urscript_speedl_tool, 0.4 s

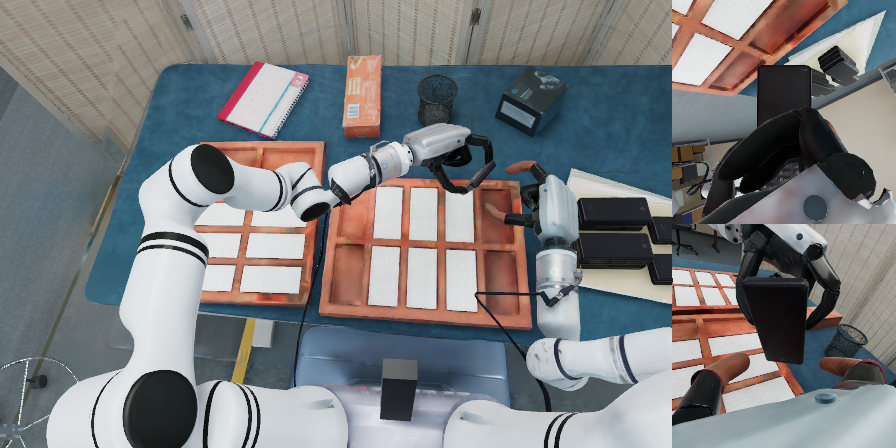R 212 705 398, -74 28 62, 56 -27 79, 65, tips -6 81 134, -13 139 147, -18 83 83, -33 84 73, -48 86 62. L 167 685 418, 69 54 -48, 69 -29 66, 54, tips 11 86 127, 27 131 147, 33 80 94, 46 78 77, 62 74 66. Camera 889, -11 89 44, 99 12 0

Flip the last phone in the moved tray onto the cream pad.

speedl(in_tool([0.016, 0.000, 0.036, -0.11, 0.25, 0.08]), a=5) # right
rq_move(75) # right
set_thumb([0.000, 0.000, 0.000]) # right
set_index([0.000, 0.000, 0.000]) # right
set_middle([0.000, 0.000, 0.000]) # right
set_ring([0.000, 0.000, 0.000]) # right
set_little([0.000, 0.000, 0.000]) # right
speedl(in_tool([-0.026, 0.010, -0.007, -0.11, -0.22, -0.16]), a=5) # left
rq_move(171) # left
set_thumb([0.000, 0.000, 0.000]) # left
set_index([0.000, 0.000, 0.000]) # left
set_middle([0.000, 0.000, 0.000]) # left
set_ring([0.000, 0.000, 0.000]) # left
set_little([0.000, 0.000, 0.000]) # left
